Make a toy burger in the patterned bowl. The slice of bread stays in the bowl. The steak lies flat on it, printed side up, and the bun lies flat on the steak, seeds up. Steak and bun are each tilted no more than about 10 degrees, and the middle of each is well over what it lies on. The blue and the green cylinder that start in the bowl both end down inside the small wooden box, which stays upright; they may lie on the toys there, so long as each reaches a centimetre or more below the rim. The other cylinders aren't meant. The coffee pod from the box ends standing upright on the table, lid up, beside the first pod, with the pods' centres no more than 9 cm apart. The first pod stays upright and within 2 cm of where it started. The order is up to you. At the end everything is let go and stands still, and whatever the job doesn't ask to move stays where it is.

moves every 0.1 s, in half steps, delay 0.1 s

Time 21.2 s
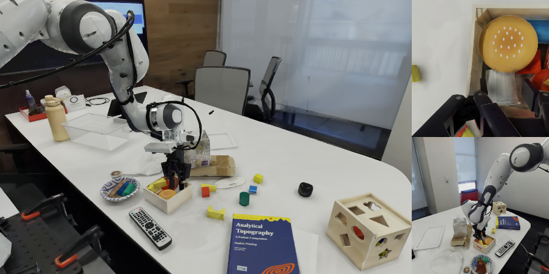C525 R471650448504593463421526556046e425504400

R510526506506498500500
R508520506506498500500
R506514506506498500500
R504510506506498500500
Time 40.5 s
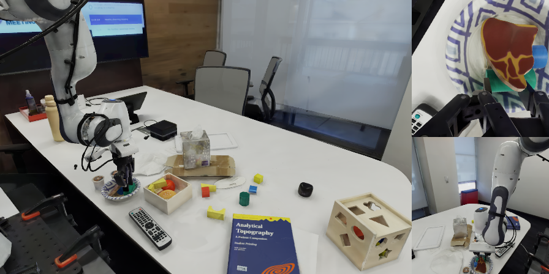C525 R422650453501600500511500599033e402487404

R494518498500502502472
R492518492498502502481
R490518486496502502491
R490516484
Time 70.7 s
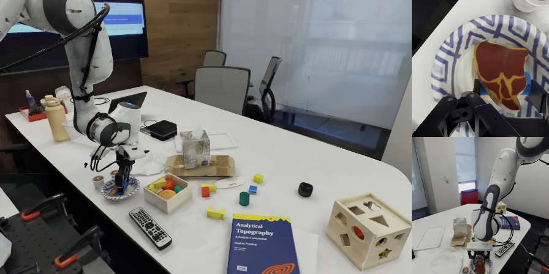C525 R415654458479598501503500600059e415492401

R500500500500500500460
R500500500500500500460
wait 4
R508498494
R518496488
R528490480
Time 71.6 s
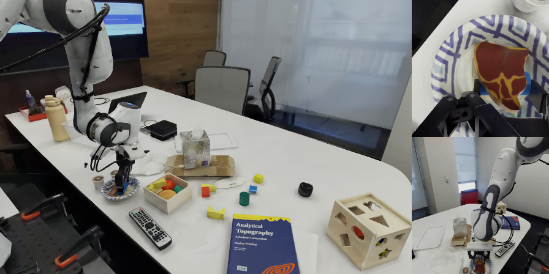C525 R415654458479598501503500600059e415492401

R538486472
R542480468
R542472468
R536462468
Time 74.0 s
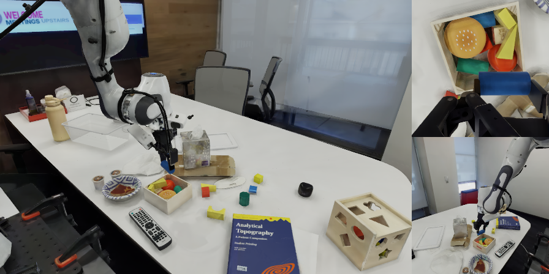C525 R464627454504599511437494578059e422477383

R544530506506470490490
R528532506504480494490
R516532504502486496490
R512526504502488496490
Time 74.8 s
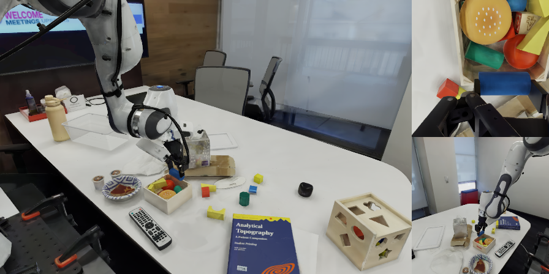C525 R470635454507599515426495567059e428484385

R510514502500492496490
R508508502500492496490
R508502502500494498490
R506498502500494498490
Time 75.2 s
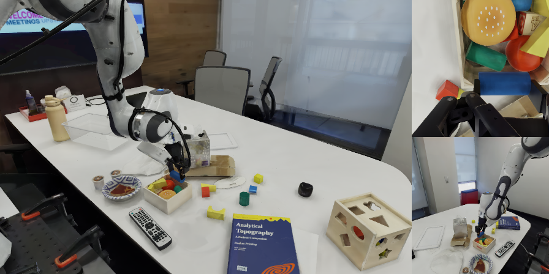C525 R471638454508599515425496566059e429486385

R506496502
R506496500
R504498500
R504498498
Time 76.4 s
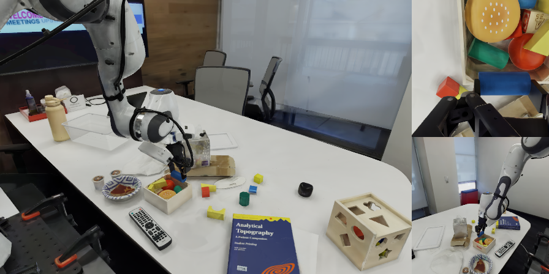C525 R472637455508598515424496564059e429487386

hold
R498512502
R500524502
R500534502
R502542504
R504542506
R506540506
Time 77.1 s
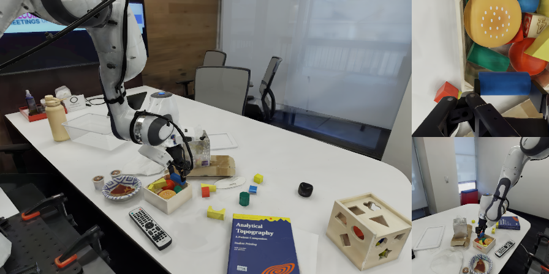C525 R471641454507599515424496564059e430489386

R506534504
R504526504
R504518504
R502512504
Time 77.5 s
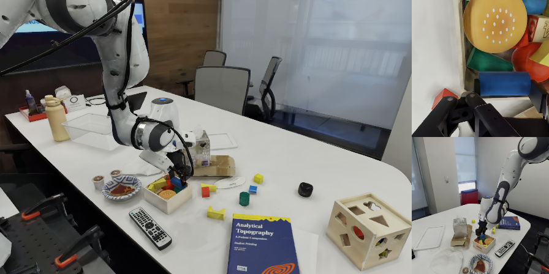C525 R471645454507599515424496564059e431492387

R502508504
R502506504
R502504504502502496514
R502504504502502496508
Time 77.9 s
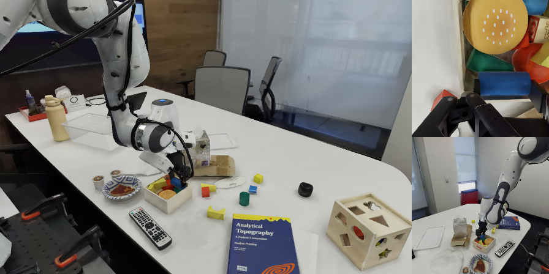C525 R471646454507599515424496564059e432493388

R500504502500502498508
R498504502
hold
hold
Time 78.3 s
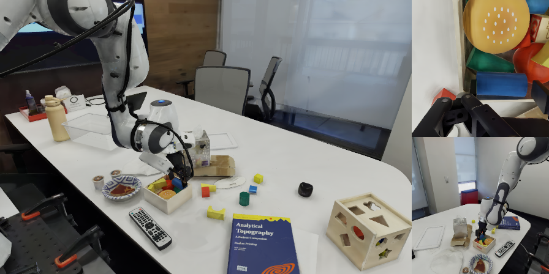C525 R471646454508598516423496564067e431493389

hold
hold
hold
hold
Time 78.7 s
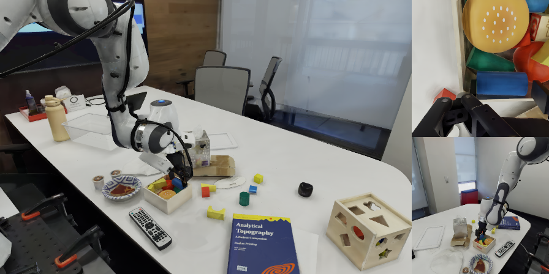C525 R472646455508598516424496565067e431493389

hold
R496492494
R492484490
R488468486
R486452482
R484430480
R482410476
R478416472494484502500
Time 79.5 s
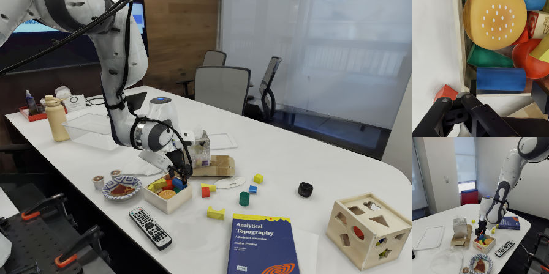C525 R472643455509598516424497565067e430491388

R472430466488470504500
R468450458484456506509
R470464454482450506509
R472474450482446504507
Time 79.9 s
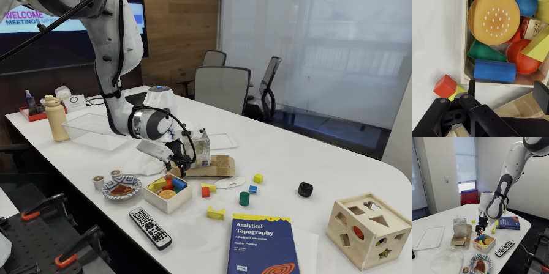C525 R470635453507599513417498556073e429484384

R472480452482444504500
R470482454482442504500
R470482456482442504500
R472482456482442504500
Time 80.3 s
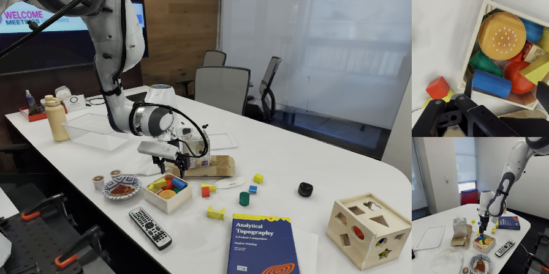C525 R467635449503600506406501533077e430483381

R474482456480442504500
R478488458480442504500
R482492462482442504500
R488502472486456502500
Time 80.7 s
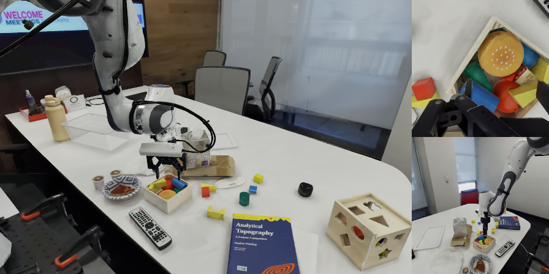C525 R464636444501600498400501508077e431483379

R494510482492470502500
R498516488494480502500
R498520492496486502500
R500520494496488502500
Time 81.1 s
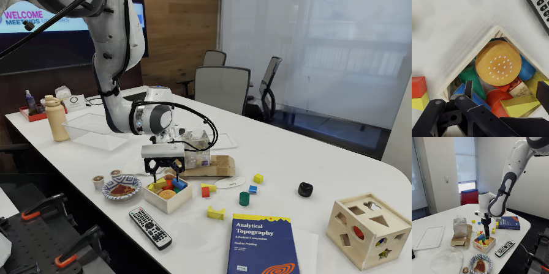C525 R462638442501600494400500495077e431483380

R504518494498490502500
R506518496498490500500
R506518496498490500500
R506514496498490500500
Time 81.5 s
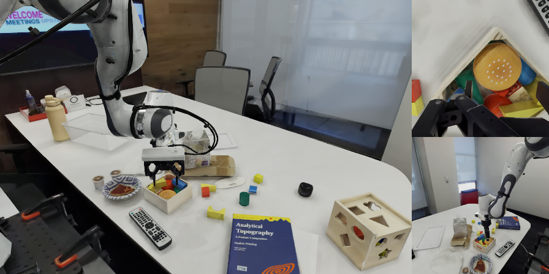C525 R462641442500600494400499494077e432485381

R506508498500492500500
R506502500500492498500
R506498500500492498500
R506498500500492498500
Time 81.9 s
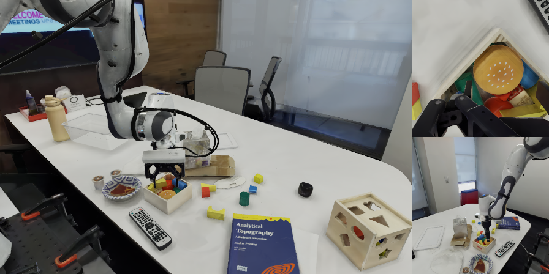C525 R462643441499600493400499494077e433487381

R504496500500492498500
R504498500500494500500
hold
hold
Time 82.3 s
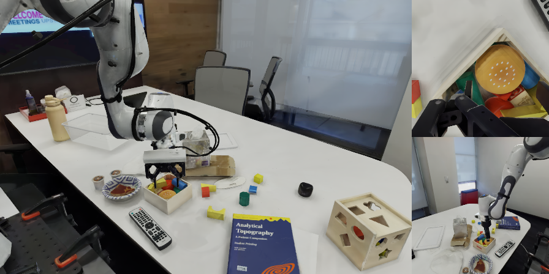C525 R462643441500600493400500491077e433487381

hold
hold
hold
R498514498
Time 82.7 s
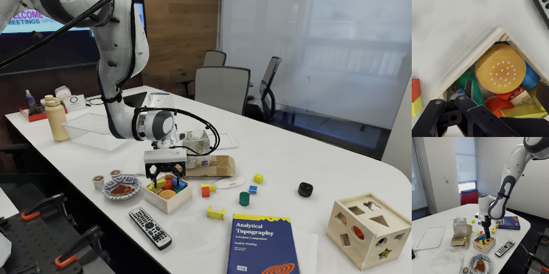C525 R463643441500600493400500490077e433487381

R498528498
R498528500
R500534502
R500534506
R500534508
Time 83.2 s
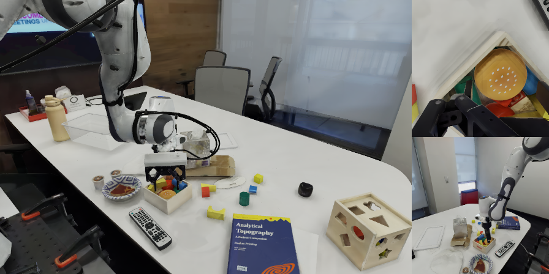C525 R462646440499600492400499490077e434489382

R500530510
R500528510
R498526508
R498526508
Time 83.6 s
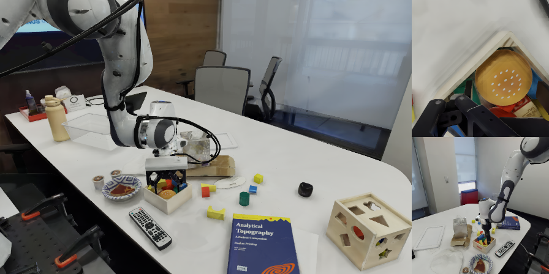C525 R463650440499600492401499490077e435492383

R498526506
R498520506
R498514506
R498508506
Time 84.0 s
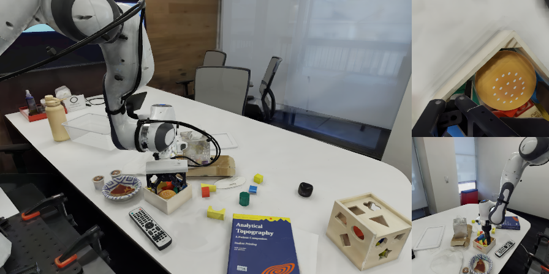C525 R463652440499600492401498489077e436494384

R498504506
R498502506
R500502506
hold
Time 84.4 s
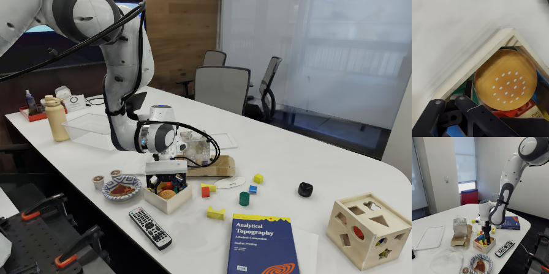C525 R462653441500600493401499490077e435495385

hold
hold
hold
hold
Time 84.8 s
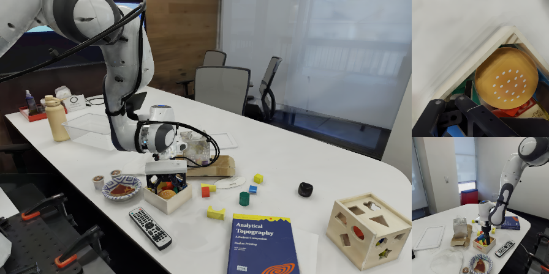C525 R462653441500600493400499491077e435495385

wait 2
R500500498500498500460
R500500498500498500460
R498500498500498500460
R496502498500498500460
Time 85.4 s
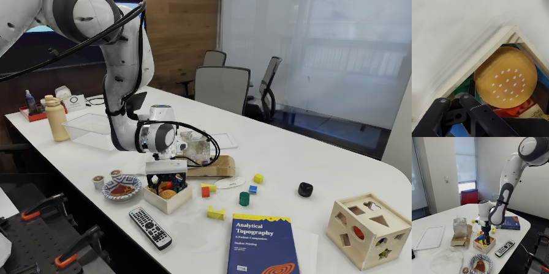C525 R463653442500600493400500490070e435495385

R496502498500498500460
R496502498500500500460
R496502498
R496502498
R496502498
R496502498
R496494498
R494486496
R492470496
R488454496
R486430494
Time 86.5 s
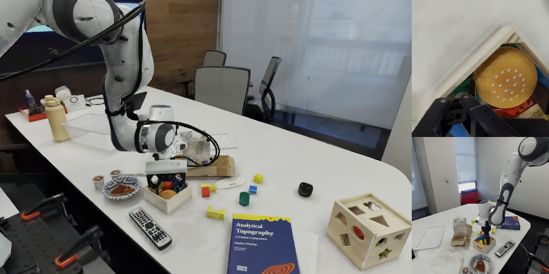C525 R463653441501600493401500490069e435494385

R486408496
R488374494
R488350490
R464362492
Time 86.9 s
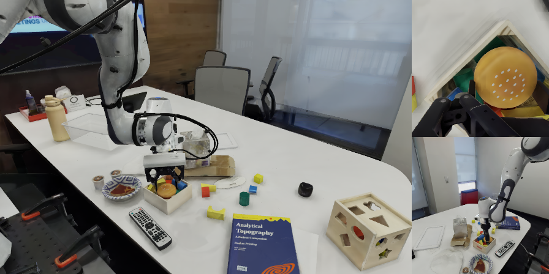C525 R462645443502600495401501489069e433488383

R438384496494500504490
R424416496494500504490
R410444502494500504490
R406462506494502504490
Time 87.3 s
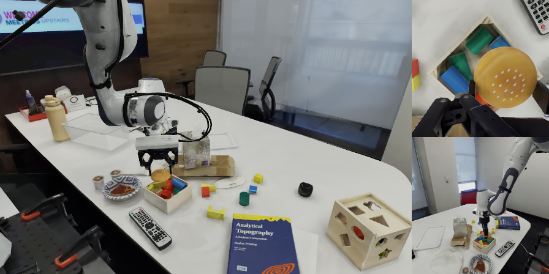C525 R455631446502600496401501489069e427479379

R404470510494504504490
R404476514494504502490
R406478518494504502490
R410480518
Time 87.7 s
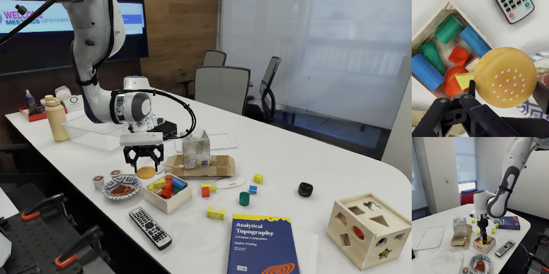C525 R441631449500600494401500488069e423477382

R412484520
R414492520
R416496520
R422514520
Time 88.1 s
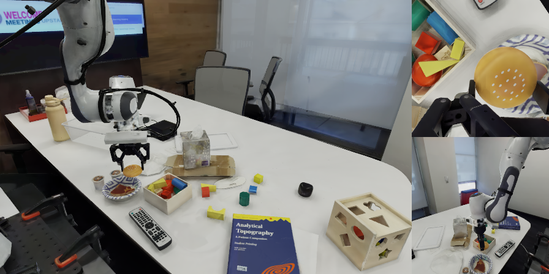C525 R428632454500600493401499488069e418477386

R432528520
R446538518
R464536516
R486534516
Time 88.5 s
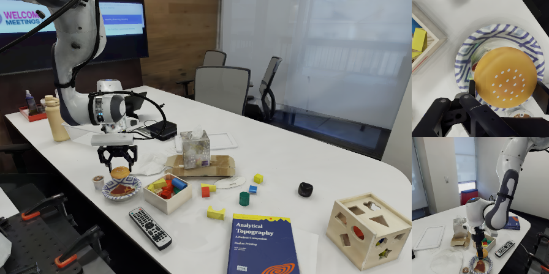C525 R416636456499600492401498489069e414479391

R500530516
R508528514
R510524512
R508520512
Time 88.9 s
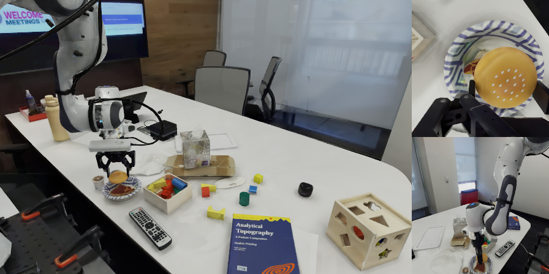C525 R414642456499600492401498489069e414483395

R506516514
R506514514
R506512514
R506510512
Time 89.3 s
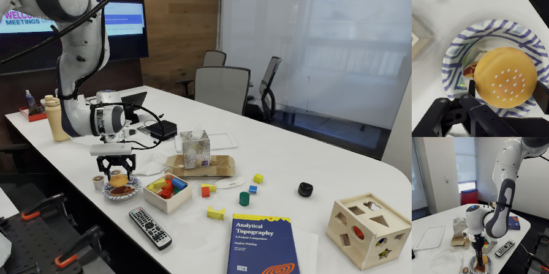C525 R414645456499600492401498489069e414485396

R506504512
R506498512
R506494512
R508492512
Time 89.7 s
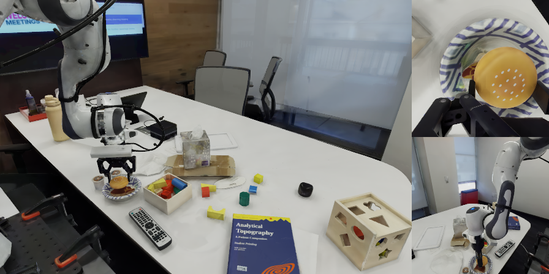C525 R414647456499600492401498489069e415487397

R506494508
R504496504
hold
hold
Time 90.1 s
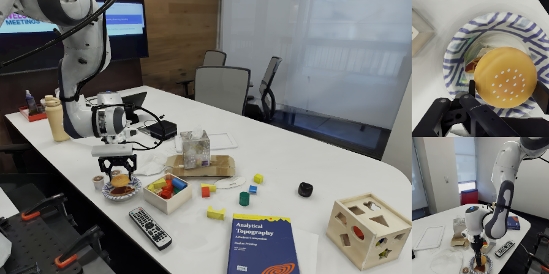C525 R414646458500600493401499490069e415487398

R500498496
R502498496
R502498496
hold
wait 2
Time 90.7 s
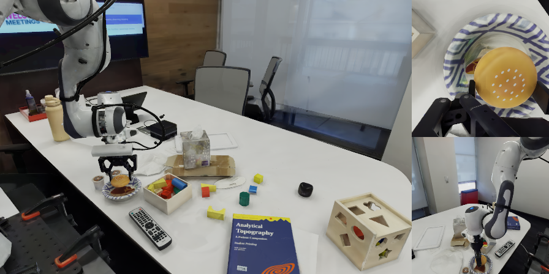C525 R414646458500600492401499490069e414487398

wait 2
R502512502
R504526506
R506538506
R506550506
R502552506
R500552508
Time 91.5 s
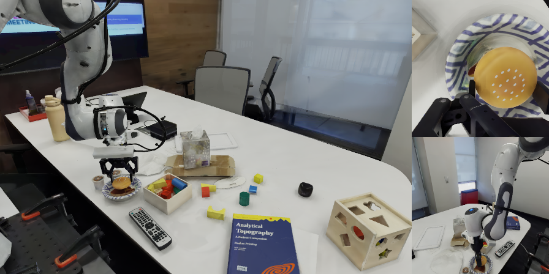C525 R416648457501600491401500490069e415489399

R498544508
R498536510
R496526508
R496520508
